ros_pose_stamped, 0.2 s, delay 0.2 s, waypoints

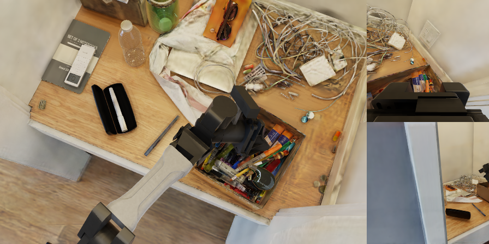R 607 -289 116, 48 -79 -38, -57 -61 54, 22. Camera 360 -186 1007, 23 11 -97, 45 -89 0
pose: {position: {x: 0.6074, y: -0.2887, z: 0.1156}, orientation: {x: 0.815, y: -0.162, z: 0.377, w: 0.408}}
gripper: {position: 0.0222}

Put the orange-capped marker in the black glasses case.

pose: {position: {x: 0.6015, y: -0.3012, z: 0.0932}, orientation: {x: 0.823, y: -0.162, z: 0.364, w: 0.404}}
gripper: {position: 0.0234}
